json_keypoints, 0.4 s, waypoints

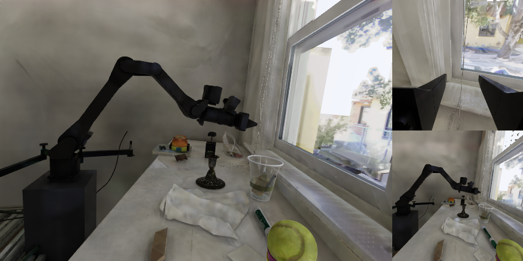R 621 44 189, 99 -6 -14, -6 -100 0, 52. Camera 217 -619 248, 27 95 -14, 96 -26 8
{"arm": {"points": [501.9, 51.2, 205.0, 622.7, 79.8, 188.8, 618.3, 8.1, 188.6]}}

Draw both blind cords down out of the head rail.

{"arm": {"points": [492.9, 51.9, 224.0, 613.9, 84.7, 207.0, 609.0, 4.7, 206.7]}}
